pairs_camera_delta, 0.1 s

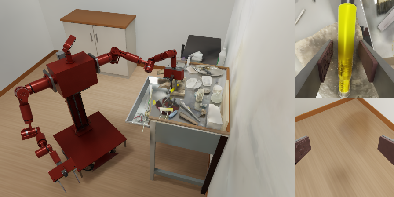R -509 590 1415, 50 87 1, -74 43 -51, 94. L 219 -88 1770, 6 89 46, -80 -24 55, 35. Base. Head 47 37. Camera 1142, 0 -75 -66

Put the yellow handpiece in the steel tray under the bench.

R: position x=+0 y=+0 z=+0 | L: position x=+0 y=+0 z=+0 rotation rx=-0.1 ry=-0.1 rz=-0.1 grip=-1 | base forward=+0 left=+0 turn_left=+0.0 | head pan=-0.1 tilt=+0.0
